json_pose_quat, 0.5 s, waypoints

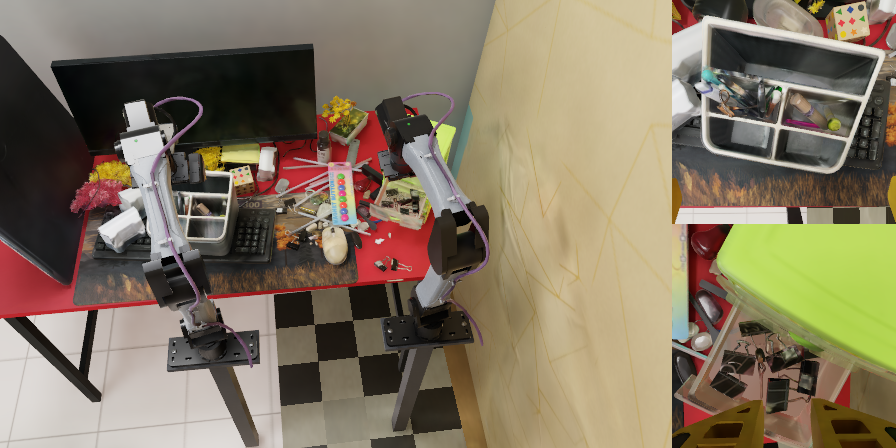R 300 -221 228, 37 -15 -92, 2 -99 17, 17. L 276 293 304, 46 -1 -89, 1 -100 2, 93. Camera -558 24 1265, 57 -6 -82, -10 -99 0
{"right": {"position": [0.300, -0.221, 0.228], "rotation": [0.080, 0.979, 0.027, 0.185], "gripper": 0.017}, "left": {"position": [0.276, 0.293, 0.304], "rotation": [0.009, 0.971, 0.008, 0.237], "gripper": 0.093}}

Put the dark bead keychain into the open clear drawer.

{"right": {"position": [0.293, -0.221, 0.225], "rotation": [0.088, 0.983, 0.031, 0.157]}}
